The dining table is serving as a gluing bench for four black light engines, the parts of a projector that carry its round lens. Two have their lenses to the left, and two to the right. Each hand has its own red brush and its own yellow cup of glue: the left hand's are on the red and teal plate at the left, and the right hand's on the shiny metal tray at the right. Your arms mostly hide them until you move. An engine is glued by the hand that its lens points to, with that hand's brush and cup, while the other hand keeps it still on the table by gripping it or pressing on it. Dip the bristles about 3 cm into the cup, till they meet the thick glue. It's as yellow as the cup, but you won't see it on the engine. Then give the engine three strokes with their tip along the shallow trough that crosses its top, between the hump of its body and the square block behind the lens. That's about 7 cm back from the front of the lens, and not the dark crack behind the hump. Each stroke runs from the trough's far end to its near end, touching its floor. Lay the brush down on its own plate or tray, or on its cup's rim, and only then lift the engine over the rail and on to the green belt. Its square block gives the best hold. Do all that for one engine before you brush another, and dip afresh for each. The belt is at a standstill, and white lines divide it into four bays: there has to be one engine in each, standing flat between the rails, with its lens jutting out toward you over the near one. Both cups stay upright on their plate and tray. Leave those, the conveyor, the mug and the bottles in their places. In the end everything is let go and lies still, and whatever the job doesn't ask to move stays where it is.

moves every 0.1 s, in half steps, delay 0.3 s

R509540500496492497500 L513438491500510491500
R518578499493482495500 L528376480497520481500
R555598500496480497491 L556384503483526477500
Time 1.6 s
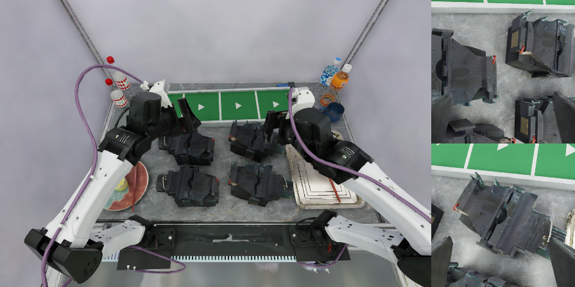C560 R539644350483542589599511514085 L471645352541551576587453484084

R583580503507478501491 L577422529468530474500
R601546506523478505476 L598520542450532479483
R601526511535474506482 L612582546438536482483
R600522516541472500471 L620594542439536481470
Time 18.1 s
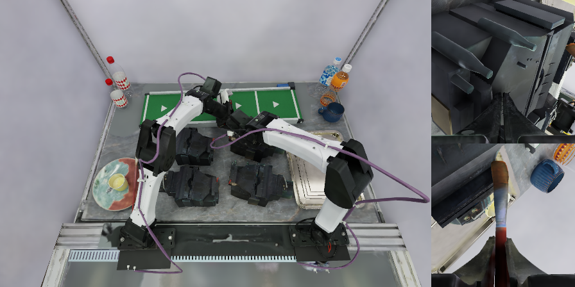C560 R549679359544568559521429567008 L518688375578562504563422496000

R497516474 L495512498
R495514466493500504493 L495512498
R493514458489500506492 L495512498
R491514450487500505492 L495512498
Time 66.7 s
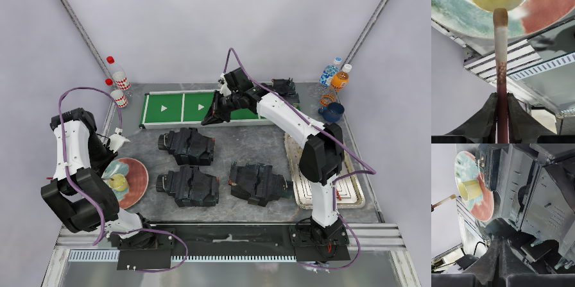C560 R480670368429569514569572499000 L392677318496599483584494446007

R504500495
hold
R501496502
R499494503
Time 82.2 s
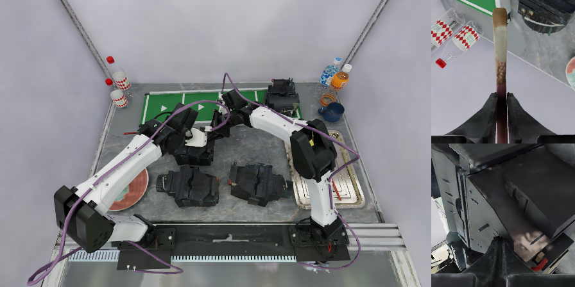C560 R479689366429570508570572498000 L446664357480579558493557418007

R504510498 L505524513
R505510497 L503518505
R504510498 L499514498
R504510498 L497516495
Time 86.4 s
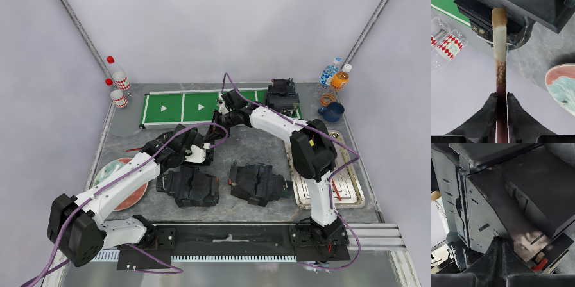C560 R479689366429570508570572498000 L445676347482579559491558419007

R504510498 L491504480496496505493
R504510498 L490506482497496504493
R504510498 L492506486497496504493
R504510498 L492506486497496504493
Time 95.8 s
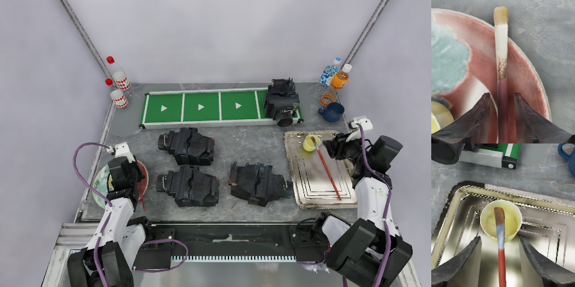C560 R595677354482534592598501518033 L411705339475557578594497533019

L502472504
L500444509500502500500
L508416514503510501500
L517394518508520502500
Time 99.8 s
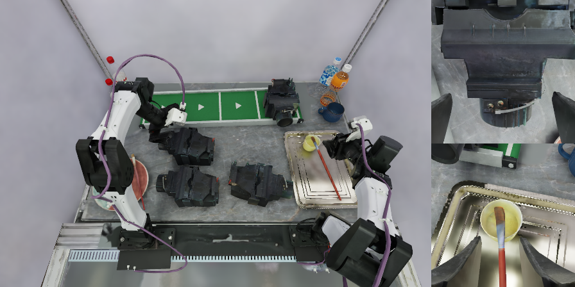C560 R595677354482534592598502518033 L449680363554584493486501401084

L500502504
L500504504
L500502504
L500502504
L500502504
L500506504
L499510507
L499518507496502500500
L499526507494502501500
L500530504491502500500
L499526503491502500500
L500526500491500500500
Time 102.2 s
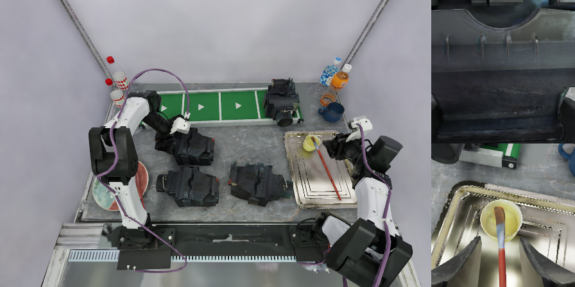C560 R595677354482534592598502518033 L450699362553583484485490402084

L497494504507500501500
L499494503507500501500
L499494503507500501500
L498494501507500501500
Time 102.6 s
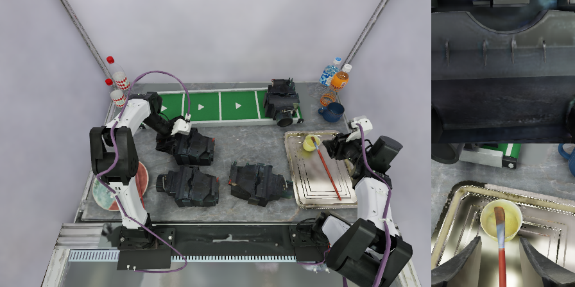C560 R595677354482534592598502518033 L450699363553583484485491402084

L499490503
L497492504
L498494501
hold
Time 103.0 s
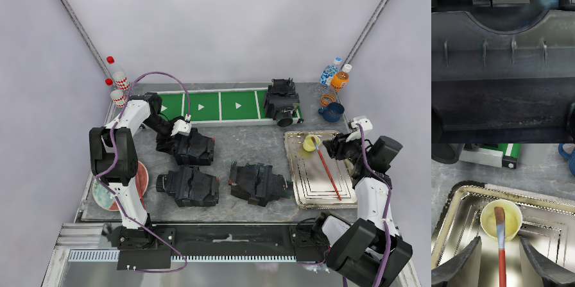C560 R595677354482534592598502518033 L450699363553583486485493401084

hold
L499504503
L498510505
L498518505
L497526504
L498534501
L497538499
L499536498
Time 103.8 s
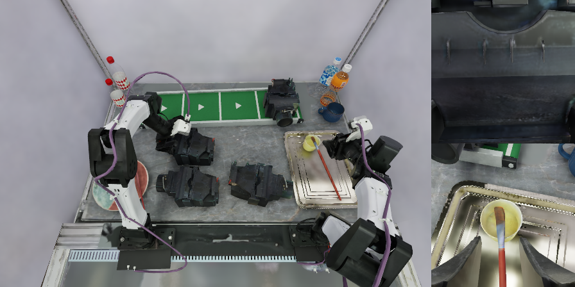C560 R595677354482534592598502518033 L450699363553584487485494401084

L497530499
L500524500
L499520498
L498518496
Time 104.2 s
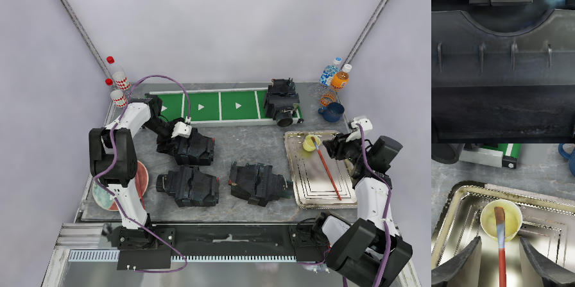C560 R595677354482534592598502518033 L450702363554584488486496401084

L498518496
L498518496
L498518496
L498516496494500501460
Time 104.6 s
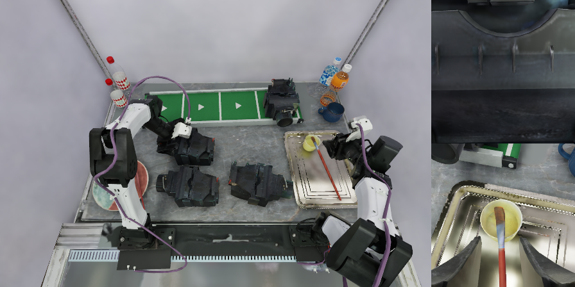C560 R595677354482534592598502518033 L450703363554584489486496401084

L498516496494500501460
L499514503497500499460
L499514503497500499460
L501514502497500499460
L500510500
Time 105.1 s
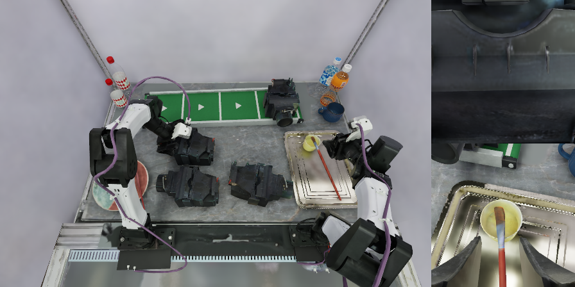C560 R595677354482534592598502518033 L450703362553584488486495401079

L500506500
L501484506
L502462512500502500490
L501438511
L501416506
L501406502
L504404491502500495490
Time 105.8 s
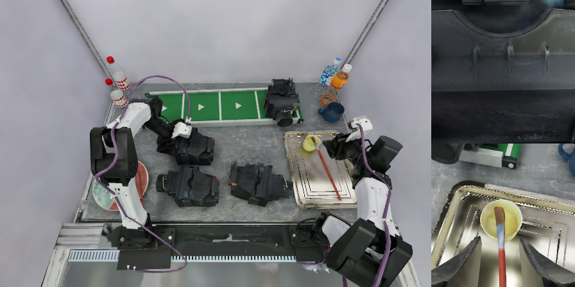C560 R595677354482534592598502518033 L449702363552584486485492401079

L507420483
L507432483499500494490
L508442485501500493490
L508444489503500494490
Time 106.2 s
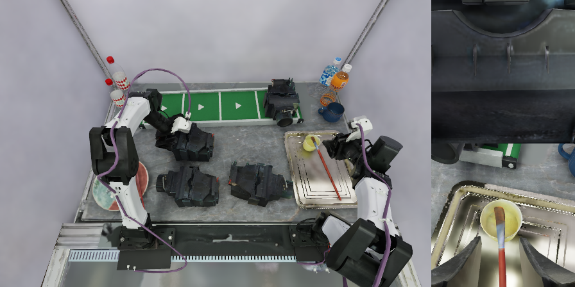C560 R595677354482534592598502518033 L449696365551585487485493401079

L508444493505500493490
L508446493505500493490
L508450493505500493490
L508458493505500493490
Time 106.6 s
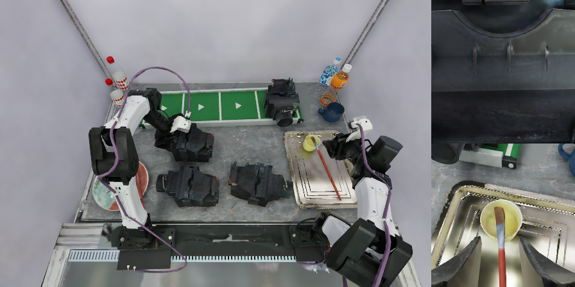C560 R595677354482534592598502518033 L449696364551585485485491402079

L508470493503500494490
L508484498502500495490
L507498501
L505506504
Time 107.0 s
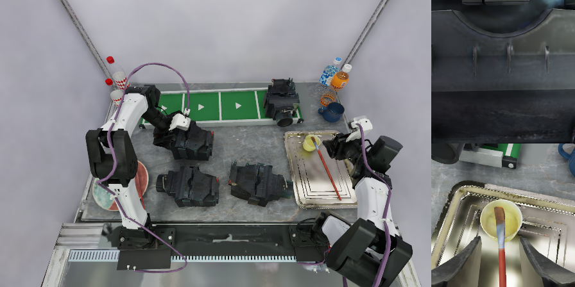C560 R595677354482534592598502518033 L449689363551585487485493401079

L503506505
L502506504
L500508504
L500508504
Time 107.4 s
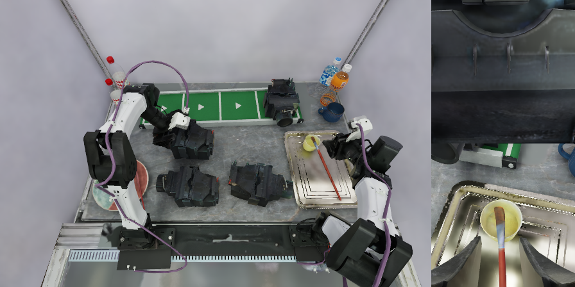C560 R595677354482534592598502518033 L450688363553584487485494401079

L500508504
L500508504
L500506504
L499506503
L499506503
L499506503
L498506501
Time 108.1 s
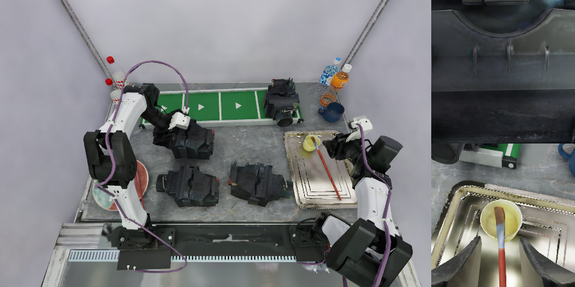C560 R595677354482534592598502518033 L450688363553584487485494401079

L500506500
hold
hold
hold
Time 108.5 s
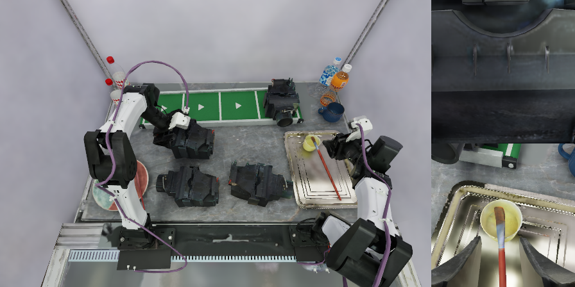C560 R595677354482534592598502518033 L450689363553584487485494401079

hold
L495502503498486501490
L490502507496472502490
L480496513496450502490
L471490514496432502490
L461478512499416503490
L456458519505406504490
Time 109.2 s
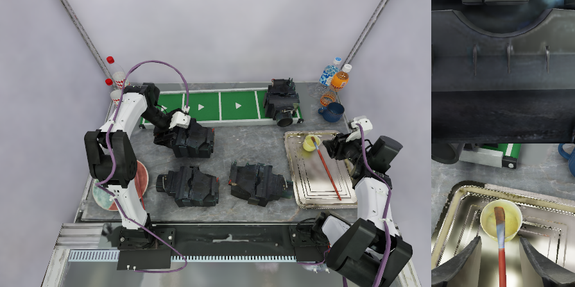C560 R595677354482534592598502518033 L450690365553584490492494401079

R500502500502498499500 L454446525510402506490
R498504501 L449448532511398508490
R498522501504496498500 L446456534509396509490
R496540500504494498500 L442460536508394511490
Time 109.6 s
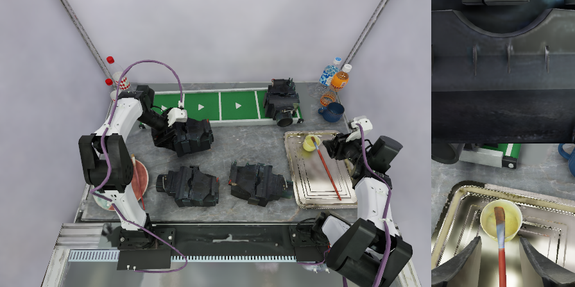C560 R595677354482534592598501518033 L446688364554584506528489405079

R496556502504494498500 L440458540511392512490
R500558504503496496500 L436450542516390512490
R504554507506496494500 L435430551524390510490
R505550509508498493500 L434410563531390511490
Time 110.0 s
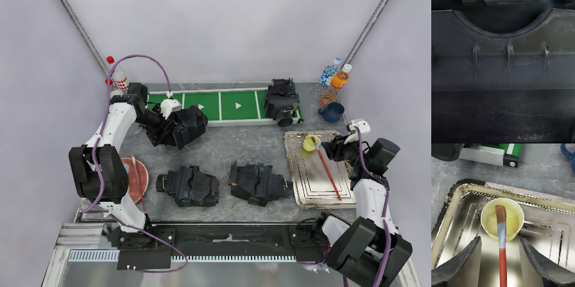C560 R594682354481534592598502520033 L442685366544586525566487426079

R505548509508498493500 L439406585534396509490
R506546506506498494500 L443400608539400509490
R507536508508498493500 L451420640538418507490
R507528508508498493500 L461456658531432506490
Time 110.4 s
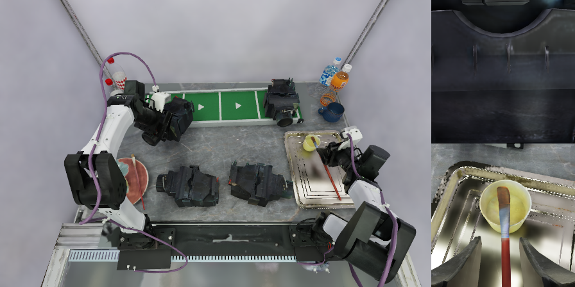C560 R594693353480535592598503520033 L437681368526589538592489462079

R504528507506498494500 L464512652518452508490
R503528505503498496500 L470544637508464511490
R502524504 L472536604510474515490
R501518502502498499500 L475510584515480515490
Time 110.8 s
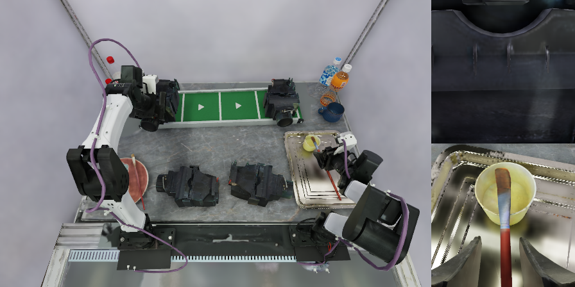C560 R594700354480534592598502520033 L434679386514587547599489491079

R501508502 L474476562522484515490
R501504502 L473452555528486514490
L476448552529486516490
R499504498 L477452546527486517490
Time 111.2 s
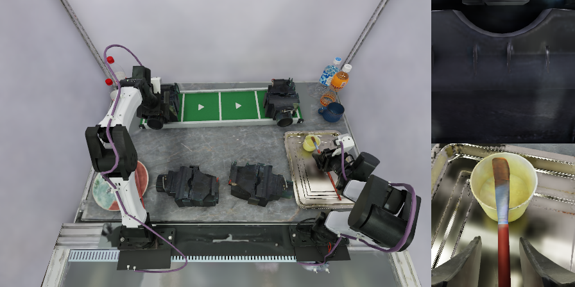C560 R594702354480534592598502520033 L434689392512591541599489496079

R499506498 L477452546526486515490
R498508496 L476452547526486515490
R498508496 L475452546526488515490
R501504497 L479458541526490513490
